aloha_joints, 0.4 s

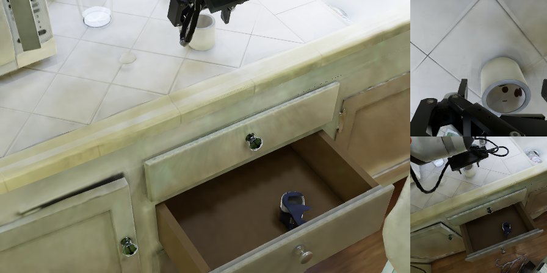R joints -22 23 -8 -114 7 148 -9, 563 -332 43, 15 -8 -98, 45 89 0, 88. Camera 40 468 757, 37 -57 -73, -84 -55 0
[-0.389, 0.398, -0.148, -1.998, 0.124, 2.587, -0.157, 1.00]

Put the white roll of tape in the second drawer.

[-0.406, 0.433, -0.134, -1.956, 0.131, 2.578, -0.169, 1.00]
